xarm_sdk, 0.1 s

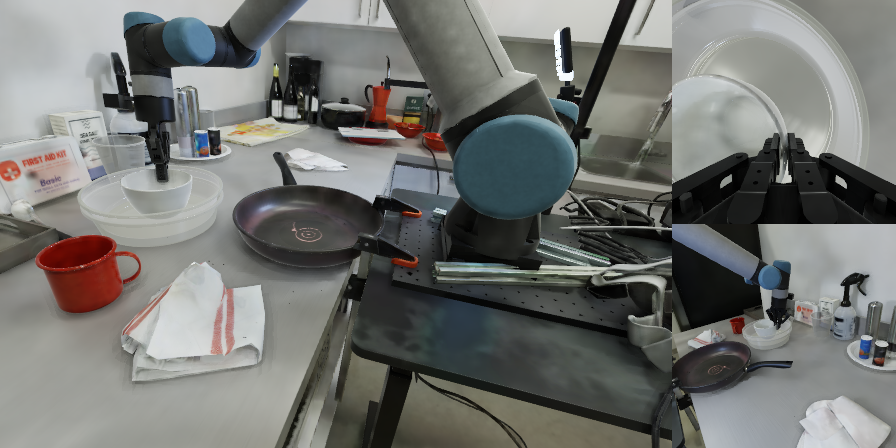R 679 -26 90, -10 18 -98, 49 -85 -21, 7. Camera 164 557 351, 17 -87 -46, -97 -24 9
arm.set_servo_cartesian([679.2, -25.7, 90.2, -168.2, -0.1, 30.1])
arm.set_gripper_position(66)

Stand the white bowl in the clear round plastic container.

arm.set_servo_cartesian([680.1, -25.7, 94.3, -168.2, -0.1, 30.1])
arm.set_gripper_position(337)
